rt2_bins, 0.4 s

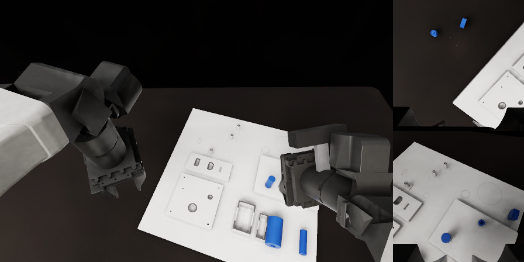R 379 -239 74, 66 15 -74, 21 -98 -1, 36. L 350 100 133, 15 4 -99, 36 -93 2, 40. Camera 175 -36 559, 59 0 -80, 0 -100 -1

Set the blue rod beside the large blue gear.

0 125 135 124 129 128 133 132 122 121 131 126 138 134 116
